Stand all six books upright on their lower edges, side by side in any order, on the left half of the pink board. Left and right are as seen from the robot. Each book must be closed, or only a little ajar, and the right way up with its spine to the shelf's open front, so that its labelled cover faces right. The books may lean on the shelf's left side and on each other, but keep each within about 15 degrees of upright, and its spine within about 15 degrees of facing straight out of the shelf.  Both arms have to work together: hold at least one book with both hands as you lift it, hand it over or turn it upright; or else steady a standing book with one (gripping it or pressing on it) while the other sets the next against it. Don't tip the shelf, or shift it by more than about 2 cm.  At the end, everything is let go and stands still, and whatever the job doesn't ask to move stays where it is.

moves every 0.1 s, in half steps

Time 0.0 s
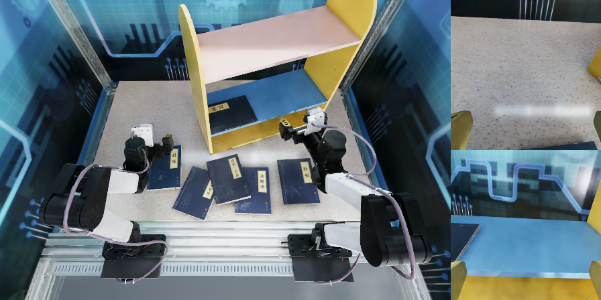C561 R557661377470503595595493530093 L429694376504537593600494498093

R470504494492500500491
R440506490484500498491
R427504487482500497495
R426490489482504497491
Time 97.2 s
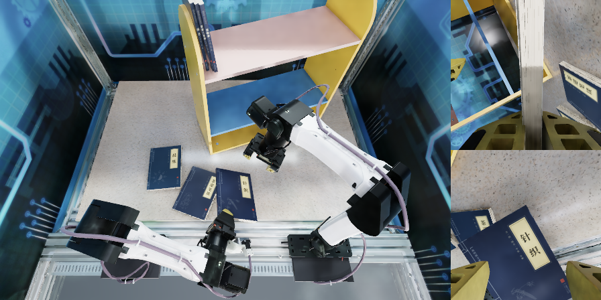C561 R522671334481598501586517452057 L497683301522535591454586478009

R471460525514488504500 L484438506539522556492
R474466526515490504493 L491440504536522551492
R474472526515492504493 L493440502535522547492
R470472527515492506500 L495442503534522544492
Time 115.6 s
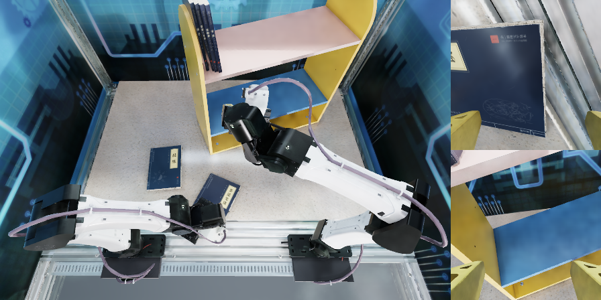C561 R509630357489536593598518504064 L477707299512596525451528418080

R545588487449510499500 L512476532519476484500
R538592483449510497500 L512476532516482486500
R532594482449512499500 L509478527516486488500
R529578483457512499500 L509478527514488487500
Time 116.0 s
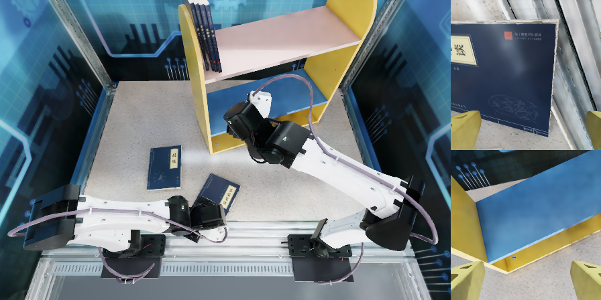C561 R513644356492558581598520495064 L478706301514594530458533416080

R525586482455514496505 L508482523511490490500
R520588478455516496505 L506488516508494494500
R520586480458516495500 L502496509504496499500
R514590477458518495500 L501498504
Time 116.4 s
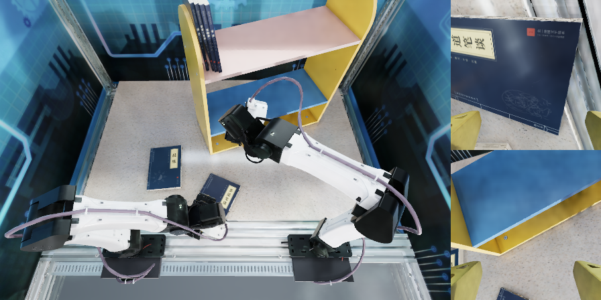C561 R512656355495571570598518488069 L479704303516592535462538416080

R511588476460518494500
R507592473460520494500
R499594473461520492500
R496592470463520492500
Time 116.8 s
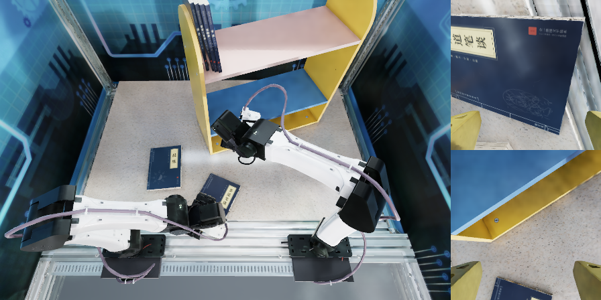C561 R509670354500581558597515479069 L478704304516592535462539416080

R492588469465520491500
R499562471473518493500
R494556469475516491500
R489558470475518491500
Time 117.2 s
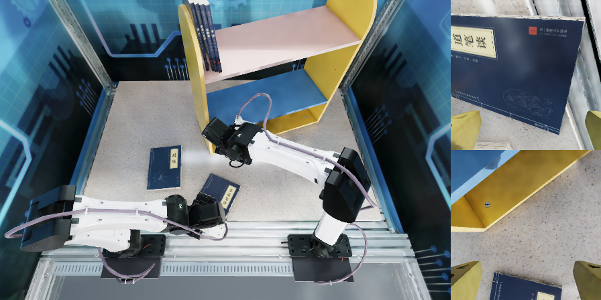C561 R504682352503587549595513472069 L478704304516592535462539416080

R485568471474518489500
R496562470474516487500
R502552469476516488500
R505538472480516489500
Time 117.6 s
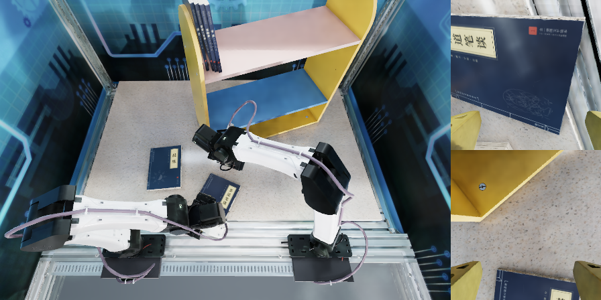C561 R499691351505591542594510467069 L478704304516592535462539416080

R507534475483514487500
R512536472481512485500
R517532474483512485500
R519524476483510485500
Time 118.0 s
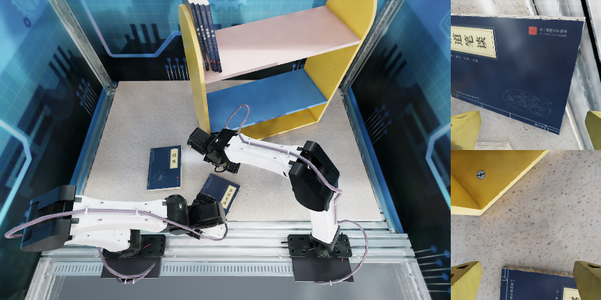C561 R495696350506592539593510464069 L478704304516592535462539416080

R521520477485510486500
R521518477486510484500
R523520475486510484500
R523522475484508483500
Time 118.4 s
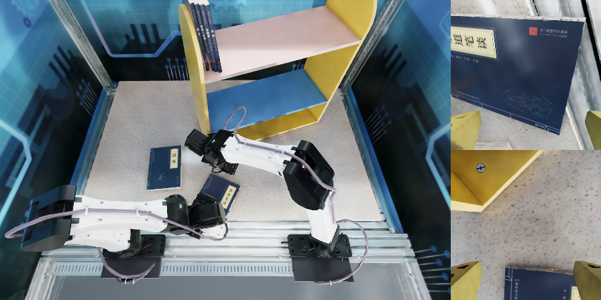C561 R493698349506593537592509462069 L479704304516592535462539416080

R529518477486508484500
R530512479486508482500
R532508480488506482500
R534506480488506482500
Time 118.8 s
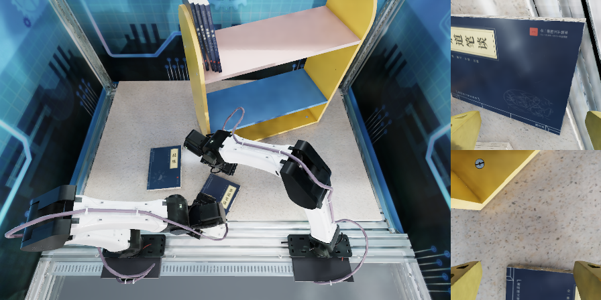C561 R492699349506593536592509461069 L479704304516592535462539416080

R537508479488506482500
R537508479488506482500
R535506478488504482500
R532506482490504485500
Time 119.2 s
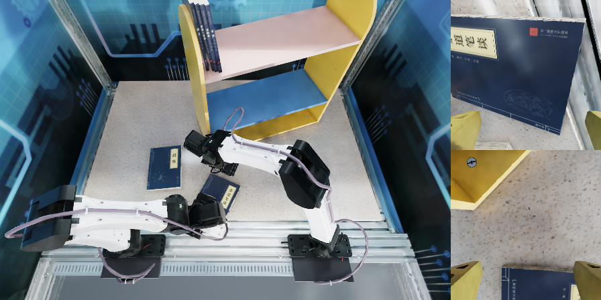C561 R494700348509594534591506460069 L479704304516592535462539416080

R527504482491502487500
R522502487494502490500
R515502491496500493500
R509500496
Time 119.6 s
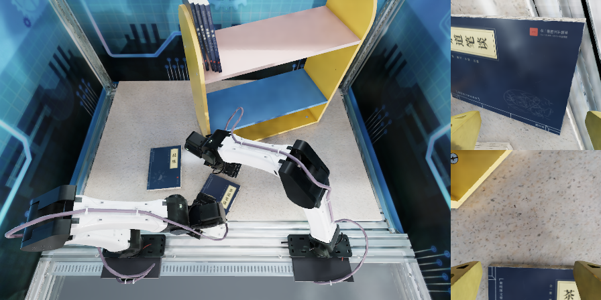C561 R496700346514594531591501459069 L479704304516592535462539416080

R504500499
hold
hold
hold
R507498489492502506500 L502470501495502503500
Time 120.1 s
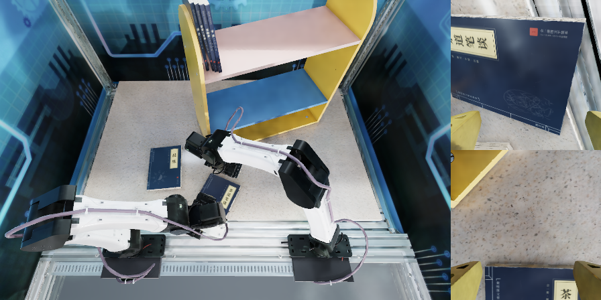C561 R497700346514594530591500459069 L479704304516592535462539416080

R514494477483504510500 L504440501491504504500
R517494476481504509500 L504438499489504503500
R520512480478504511500 L495484495488506507500
R519528491478504511500 L484534490484508512500
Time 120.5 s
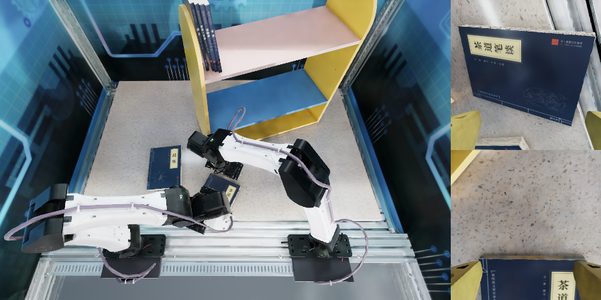C561 R498703343512597521590498457069 L483696306518593532462537415080

R516538496485504510500 L482562489486506513500
R504540501491500510500 L484572490489506510500
R493536502497498510500 L489566489492506506500
R489538503499496510500 L498552491
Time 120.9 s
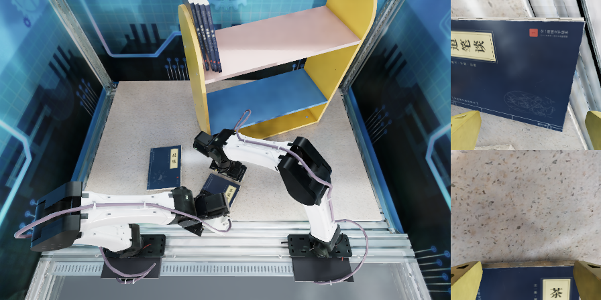C561 R500707343511598515589497455069 L480704305511596527458529414080

R490540506500496508500 L505540495
R493542504500496506500 L503536497
R494532507501496504500 L499528496
R494528507501498504500 L497528495
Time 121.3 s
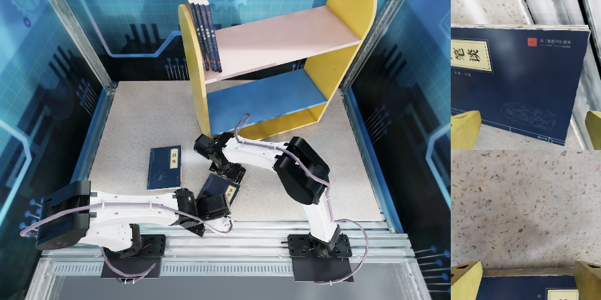C561 R500711342510598515589498455069 L481707305512595527458530414080

R495528505501498504500 L495528495
R497530505 L493532494
R499532504 L491532494
R499532504 L491530494
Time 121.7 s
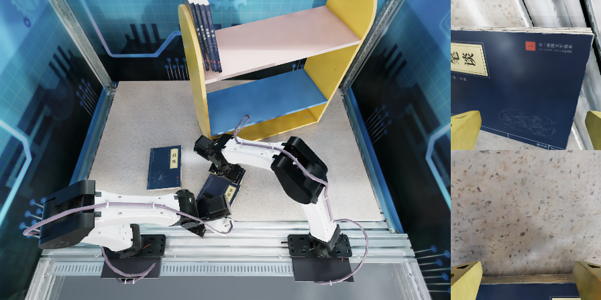C561 R499713343510598515589498455069 L481710305513595527458530414080

R499526504 L491524494
R499520504 L493520494
R499516504 L491518494
R499514504 L491518494
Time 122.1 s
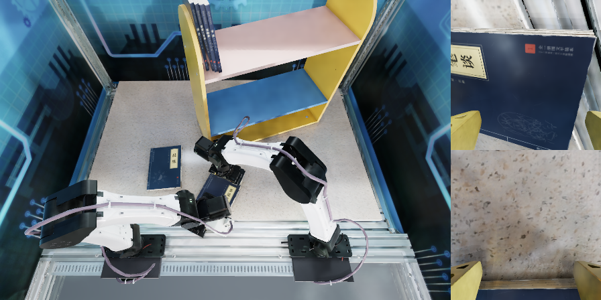C561 R499715343509598515589499455069 L482710305513595527458530414080

R499514502 L489518493
R499510502 L489516493
R499506504 L491514494
R499502504 L497508497
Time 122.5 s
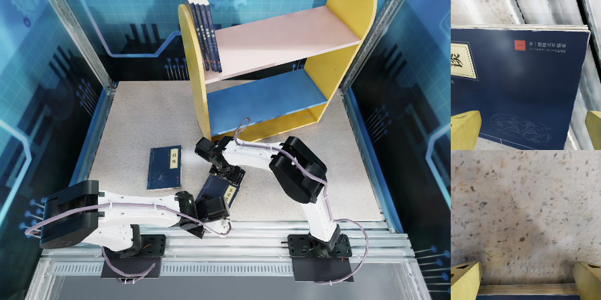C561 R499716343509598515590499455069 L480712304512596526458529414080

hold
hold
hold
L499500502502498501500
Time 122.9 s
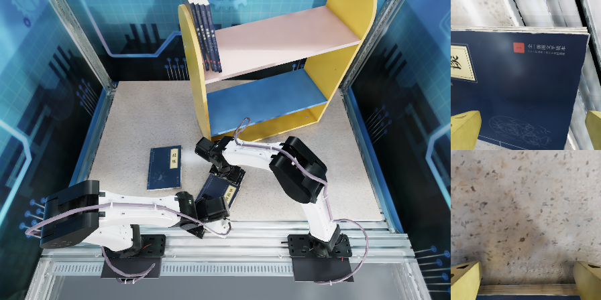C561 R499716343509598515590499456069 L480712304513596526458529414080

L500500506
L505500514507500498500
L507498519509500496500
L509502519512500495500
L510506517514498495500
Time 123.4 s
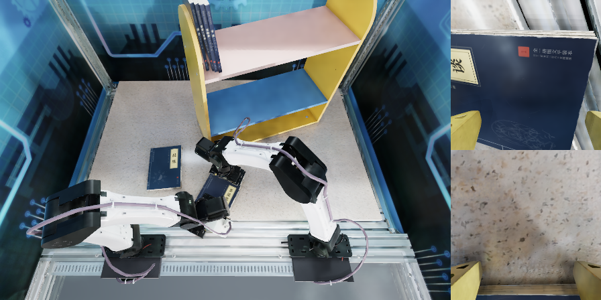C561 R499716343509598515590499456069 L481713305515595527458531415080

L509506515513498497500
L507508514513498497500
L507506512514498495500
L506510510516498496500
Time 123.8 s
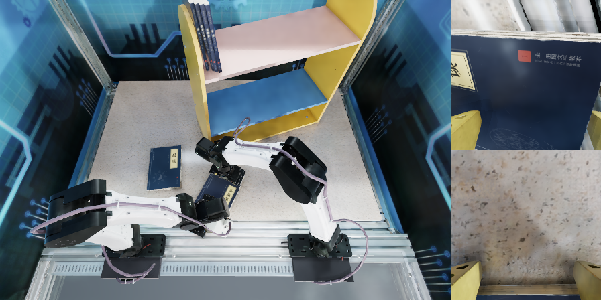C561 R499716343509598515590499456069 L482716306516594529458533415080

L506506508514498495500
L508500508511498497500
L504500507509496498500
L500500506508496500500
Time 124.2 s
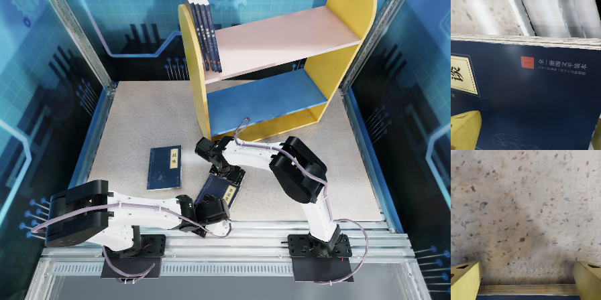C561 R499716343509598515590499456069 L483716306518593531459536416080

L499500504508496500500
L499500504506496500500
L497500503504496501500
L497502503
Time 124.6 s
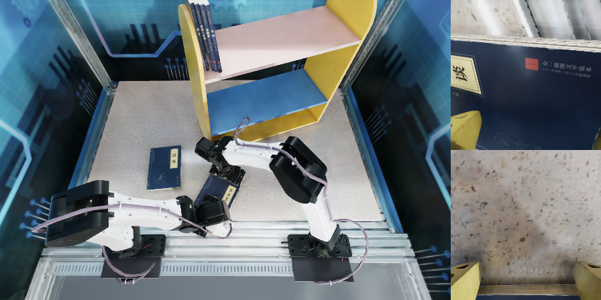C561 R499716343509598515590499456069 L483716307518592534460538417080

L496502501
hold
hold
hold
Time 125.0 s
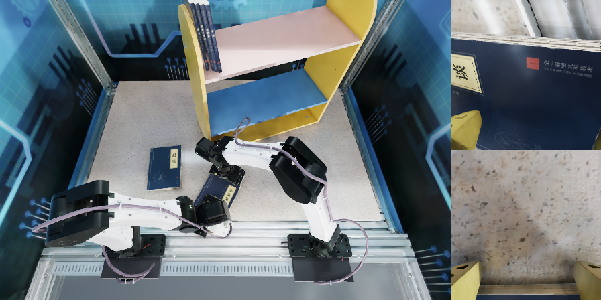C561 R499716343509598515590499456069 L483716307518592534460539417080

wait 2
R496500491495500505500
R491498481487500509500
R486498474485500509500
R482498466485500509500
R478498459488498507500
